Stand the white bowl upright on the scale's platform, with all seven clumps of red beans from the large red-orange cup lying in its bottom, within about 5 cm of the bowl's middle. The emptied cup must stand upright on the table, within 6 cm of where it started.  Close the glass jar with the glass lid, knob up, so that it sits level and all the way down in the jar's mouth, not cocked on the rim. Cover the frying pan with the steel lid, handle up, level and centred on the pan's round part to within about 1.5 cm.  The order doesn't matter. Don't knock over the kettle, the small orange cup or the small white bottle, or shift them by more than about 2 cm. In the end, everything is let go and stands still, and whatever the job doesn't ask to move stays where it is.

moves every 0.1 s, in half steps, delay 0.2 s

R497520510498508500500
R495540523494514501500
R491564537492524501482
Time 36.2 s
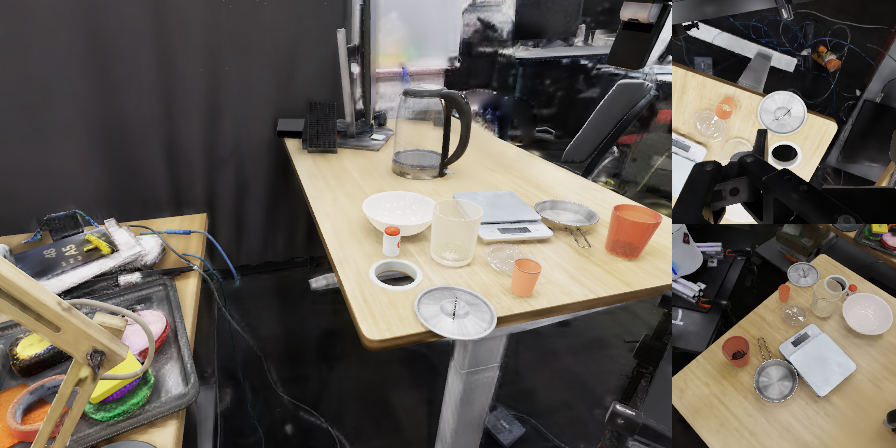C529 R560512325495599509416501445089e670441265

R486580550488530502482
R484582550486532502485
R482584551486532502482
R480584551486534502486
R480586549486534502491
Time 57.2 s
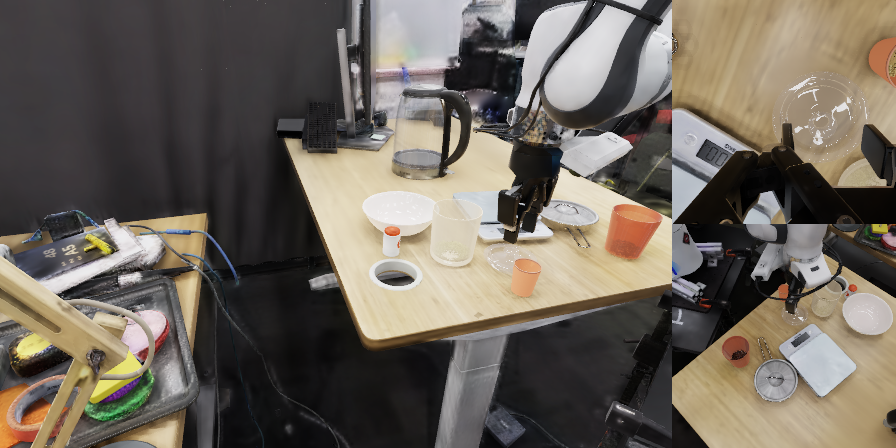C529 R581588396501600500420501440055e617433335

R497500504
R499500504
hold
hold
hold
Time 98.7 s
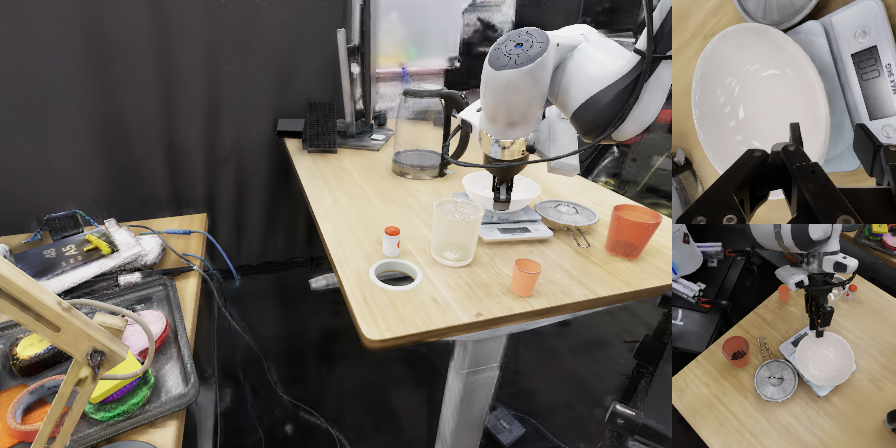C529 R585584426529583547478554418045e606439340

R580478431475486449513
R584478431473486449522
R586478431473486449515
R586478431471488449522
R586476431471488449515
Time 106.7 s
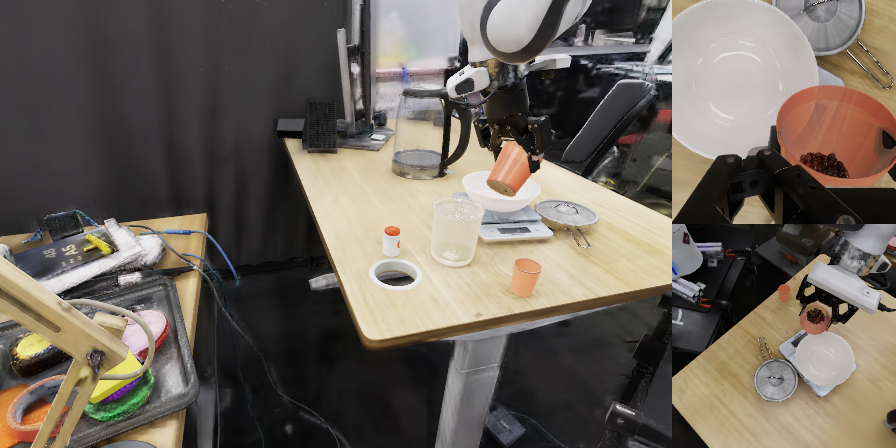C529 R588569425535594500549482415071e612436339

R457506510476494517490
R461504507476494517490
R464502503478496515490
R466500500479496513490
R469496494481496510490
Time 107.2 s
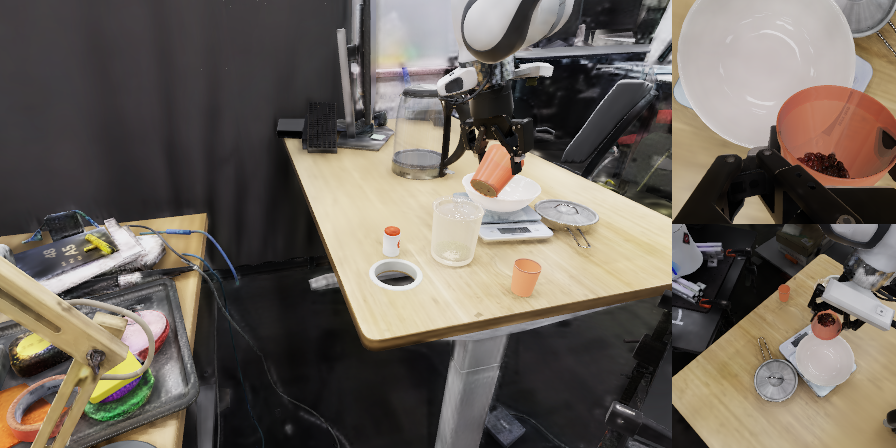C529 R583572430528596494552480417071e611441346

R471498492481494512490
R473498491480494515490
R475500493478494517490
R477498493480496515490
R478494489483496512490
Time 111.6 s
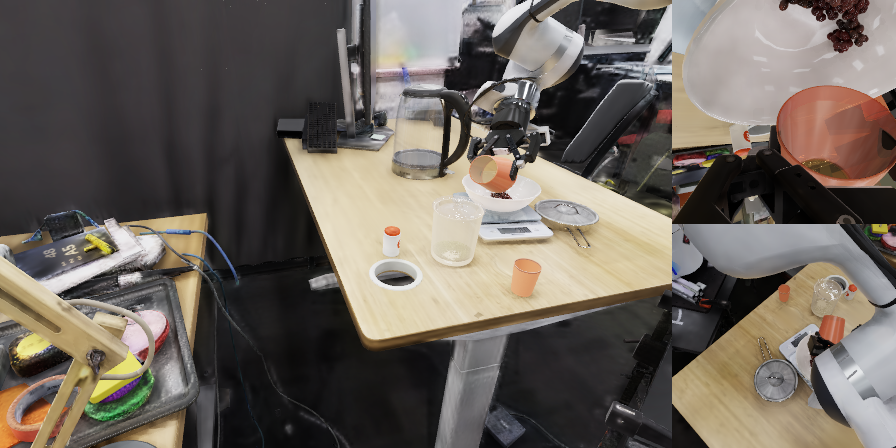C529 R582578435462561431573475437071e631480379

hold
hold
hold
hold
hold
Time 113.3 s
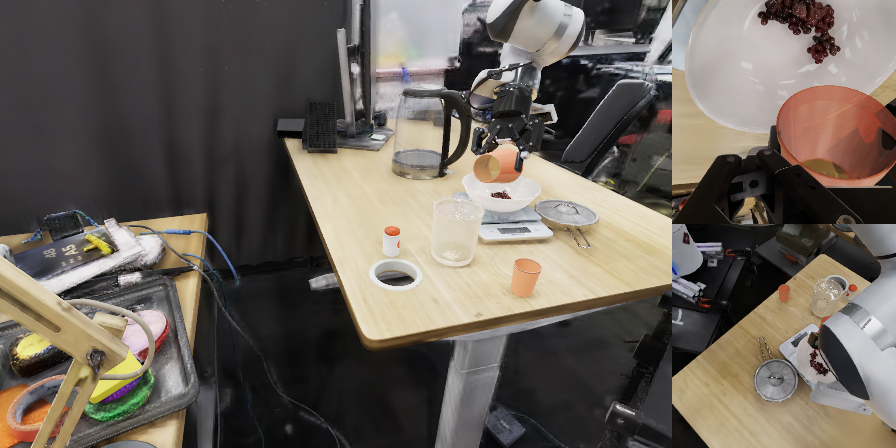C529 R586575437474576440568471433071e627468374

R579474437539500455490
R577478438539500455490
R575480438539500457490
R573484440539500457490
R573486442539500459490
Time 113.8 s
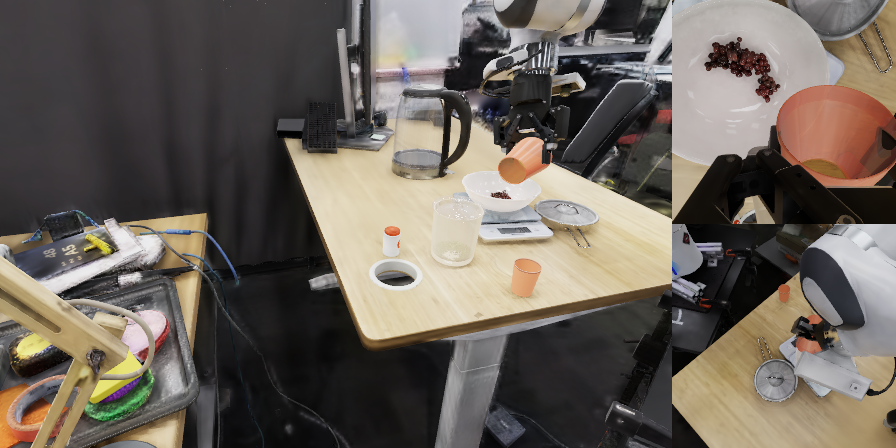C529 R598570432500592460558468425071e624447358

R572488444541498458490
R570490445541498458490
R568492445539498461490
R564496445540498463490
R562500446540498463490
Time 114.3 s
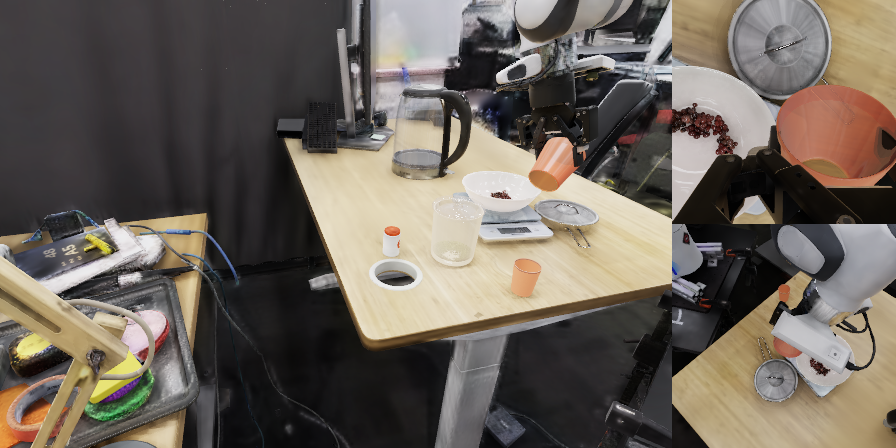C529 R610568427524595479548469418071e622437346

R558502448540498463490
R554508449540498465490
R552512449538496465490
R550518451538496467490
R548524451536496467490
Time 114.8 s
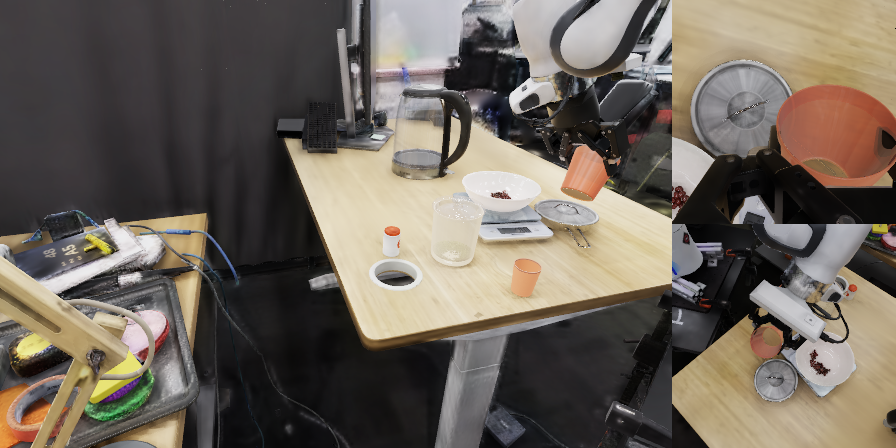C529 R624569420553585500538477410071e621433337

R545530454536496467490
R545536454536496465490
R545548456533498461490
R543558460531498462490
R529550472523496473490
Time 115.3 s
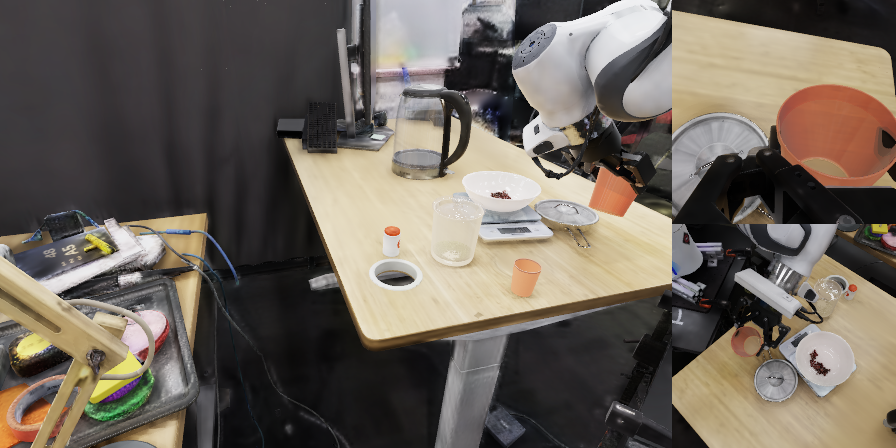C529 R635573413572567518533490406071e618434337

R522552479517496478490
R516546484516496482490
R515542490514496484490
R507534495511494489490
R502532498507494491490
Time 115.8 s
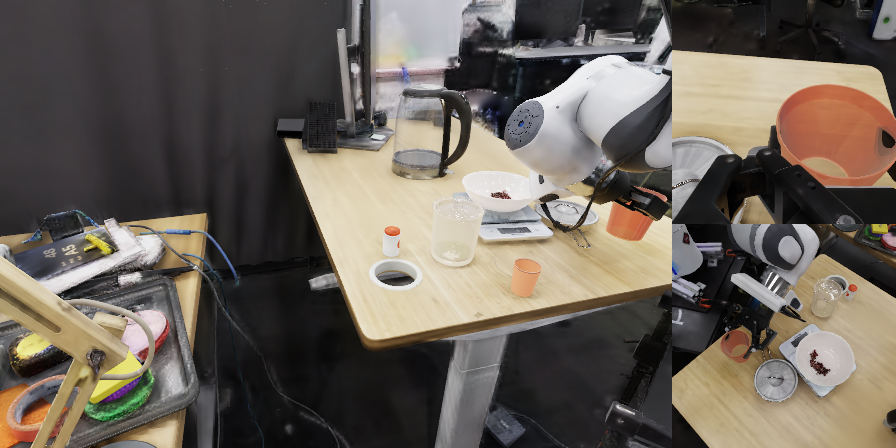C529 R641581408583550525530498405071e609441344

R500530500503494494490
R498528500501494496490
R498524500502494498490
R496524499500494500490
R496524499500494500490
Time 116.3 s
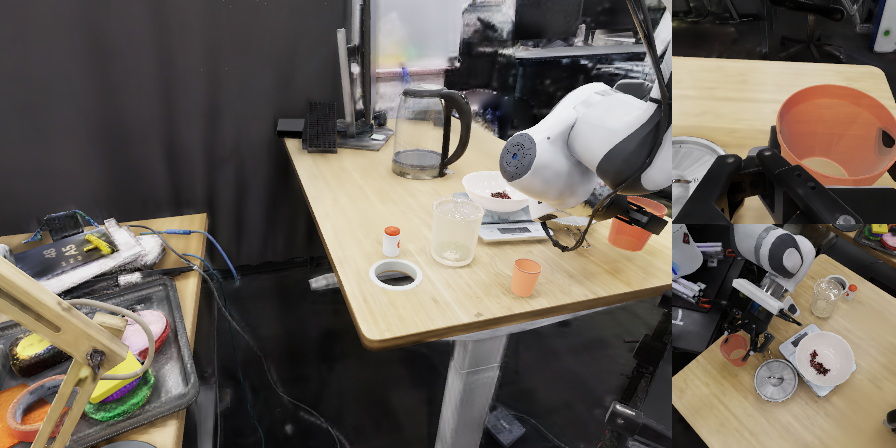C529 R642586407586544527530500404071e604446349

R496526499498494500490
R496524499498494500490
R494520497498494500490
R494514497498492502490
R494512497498492502490
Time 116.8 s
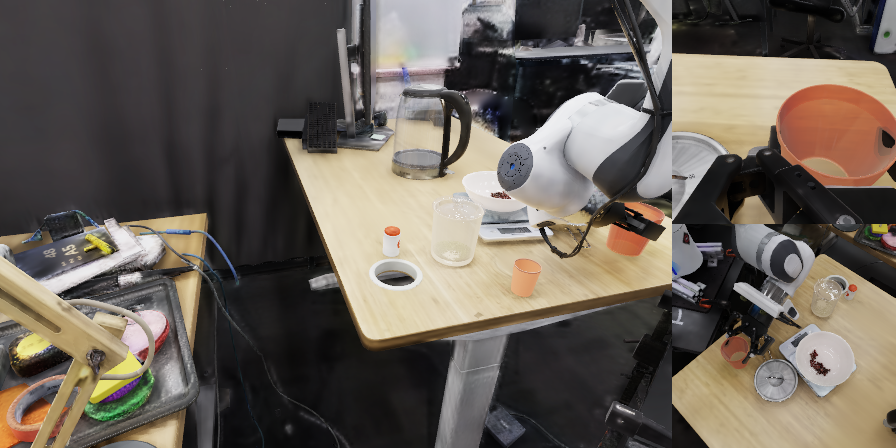C529 R643589408586543527529500404071e603448351

R493508495498494502490
R493508495498494502490
R495508493498494502490
R495508493
R497508490
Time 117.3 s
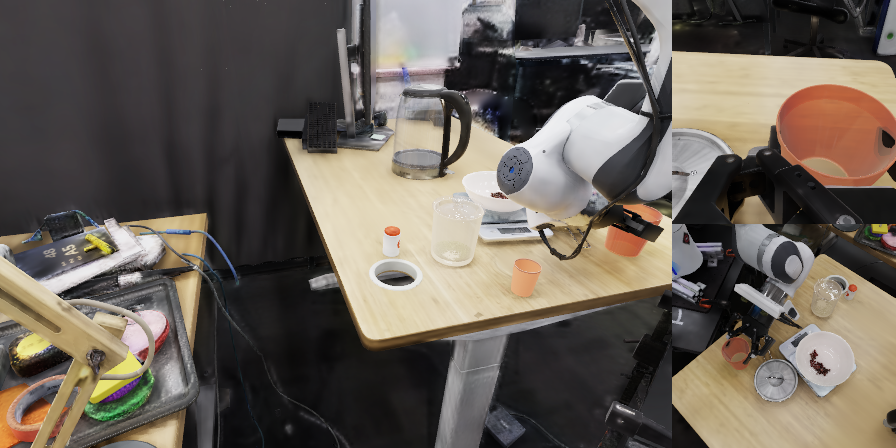C529 R642589408586543528531500405071e602449351

R497508490
R499508490
R499508490
R499508490
R499508490
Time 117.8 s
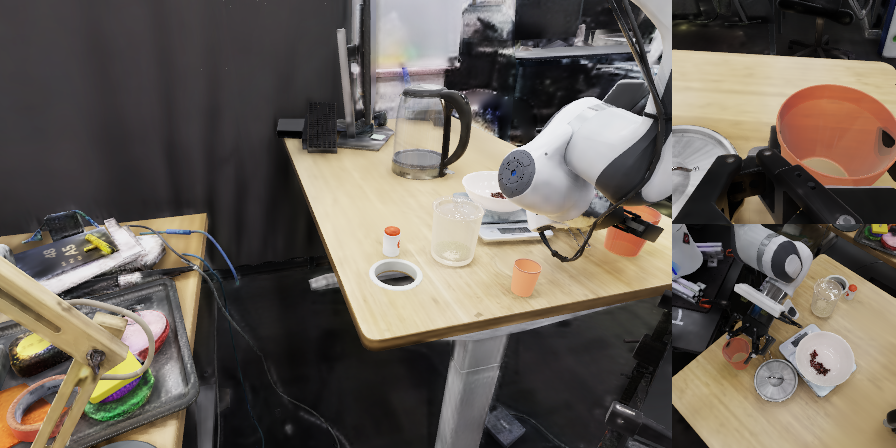C529 R642589408586542530533500406071e602449351

R499508490
R499508490
R499504494
R499502496
R499502496499502504518
R499502496499502504518
R500502498498502502518
R500502498498502502517
R504494501498502500508
R504492503
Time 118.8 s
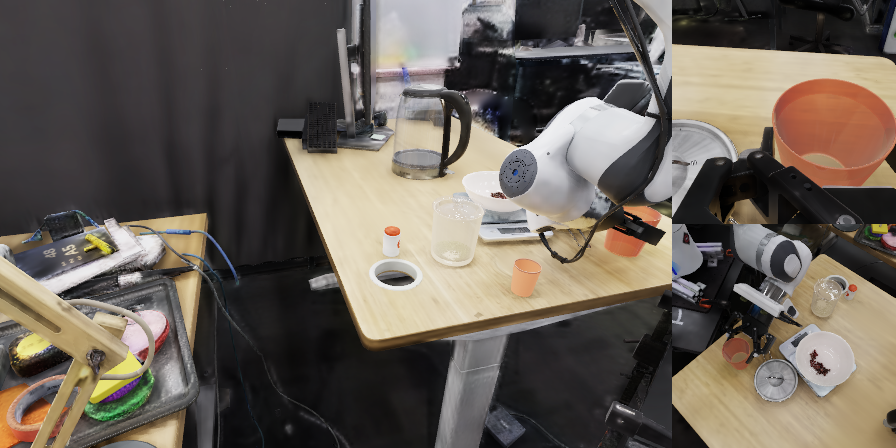C529 R642590408585544530533500406080e602449351

R505492505
R503492506
R501492504
R499492504
R498494502
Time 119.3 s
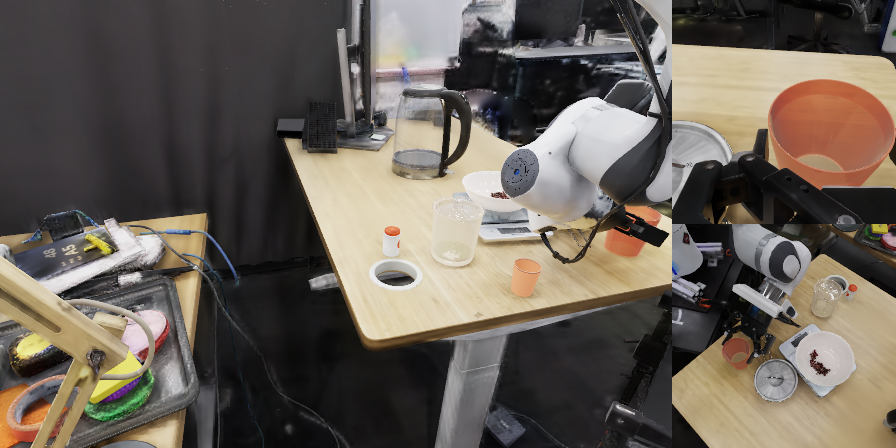C529 R642590407585544529533500405089e603449351

R498496502
R485488494
R470480488
R451466482
R439452478
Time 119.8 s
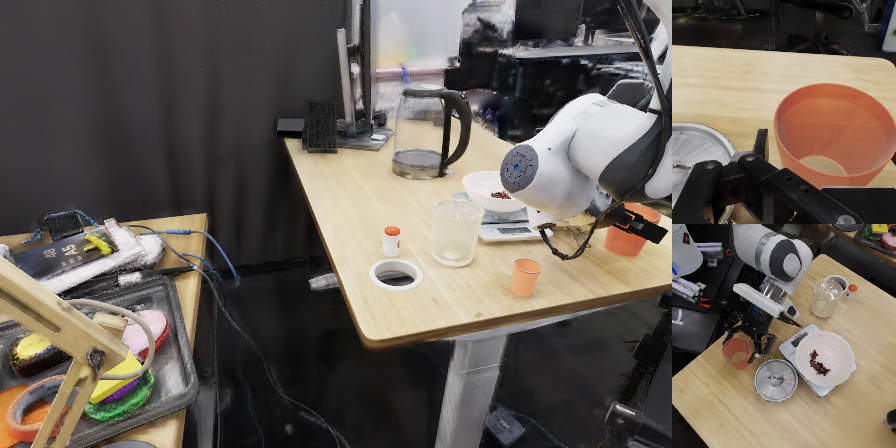C529 R641589408584545529533500406089e603448350

R443432477
R453418480
R476402483
R494390483
R506400483
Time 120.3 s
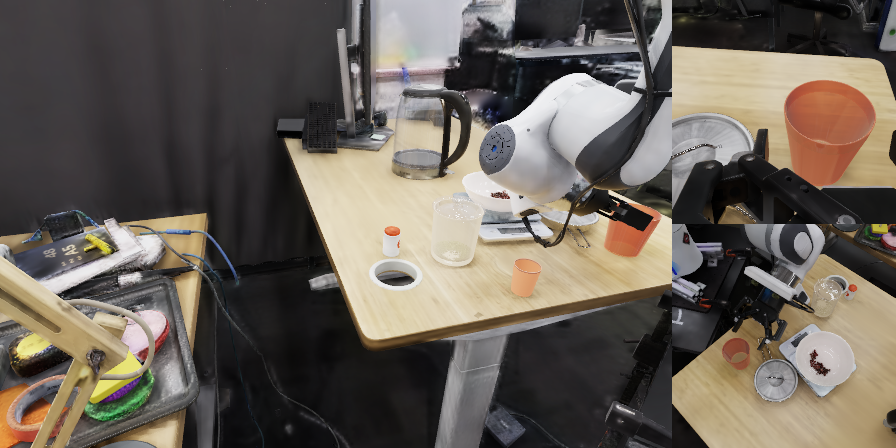C529 R631581406584545529532500405089e604443344

R508414483
R508446481
R506472481
R506490483
R504498485
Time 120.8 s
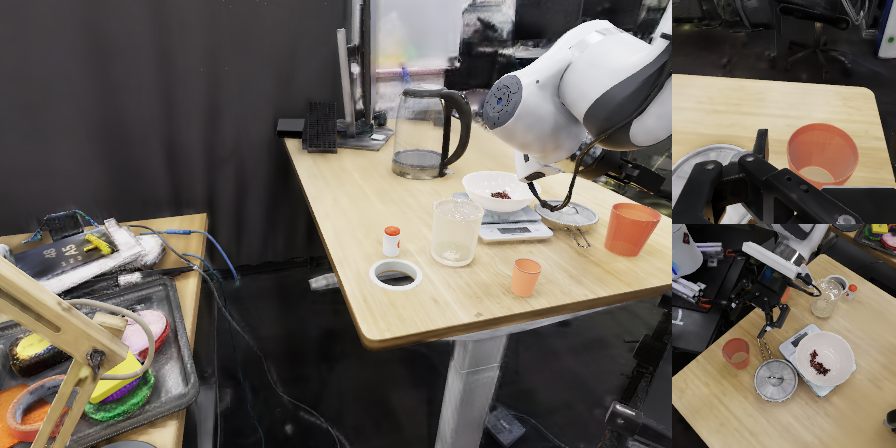C529 R631565406584545529533500406089e611434334

R502500488
R501500490
R499498494
hold
hold
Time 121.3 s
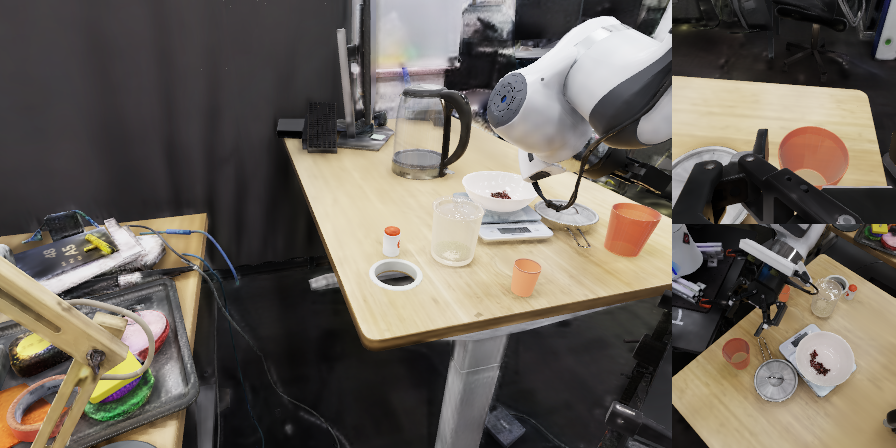C529 R632565405585544529533499405089e612433333

hold
hold
hold
hold
hold
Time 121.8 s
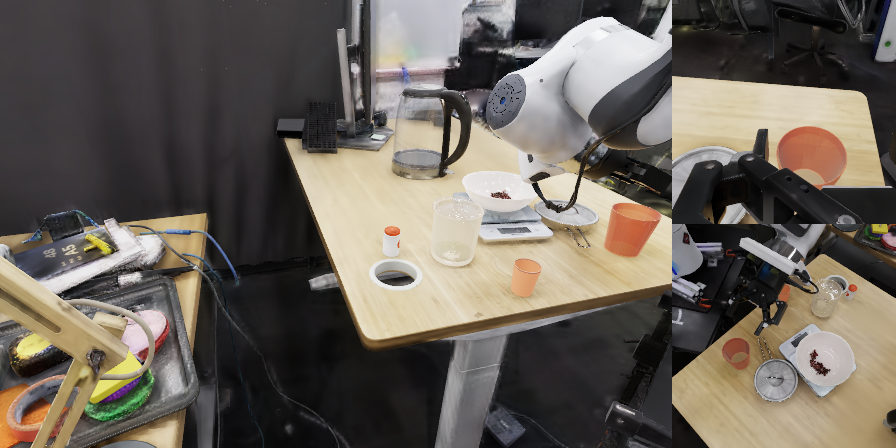C529 R632565404585544529533499406089e611433333

hold
hold
hold
hold
hold
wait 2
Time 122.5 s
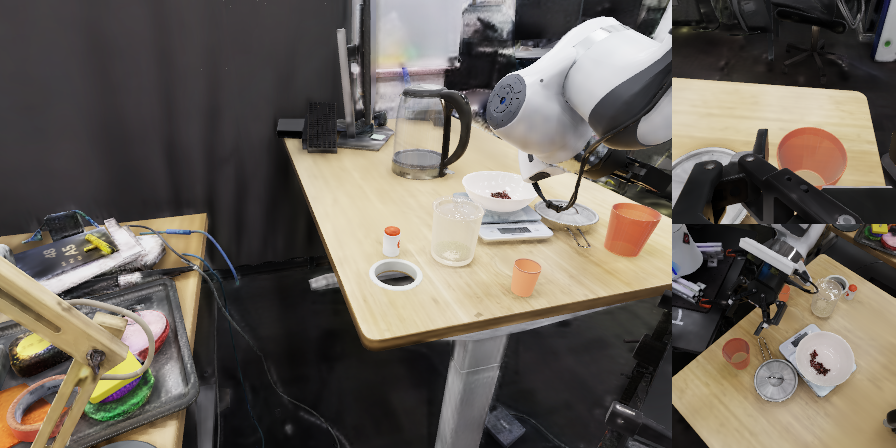C529 R632565404585544529532500405089e611433333

hold
hold
hold
hold
hold
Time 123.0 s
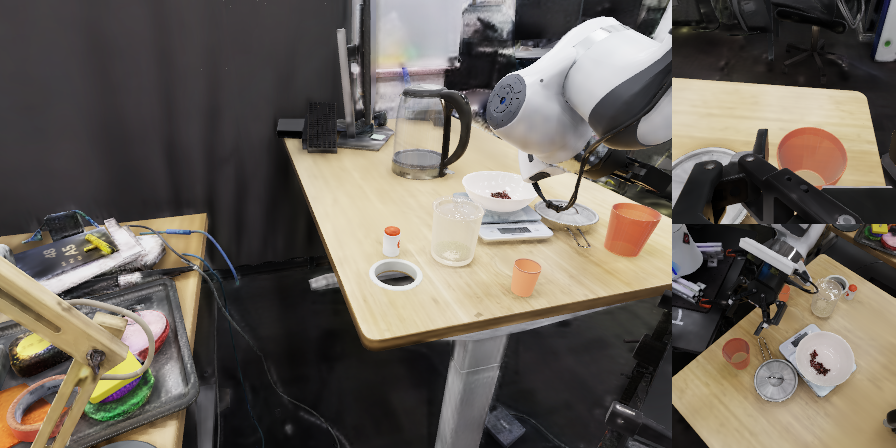C529 R632565404585544529532500405089e611433333

done
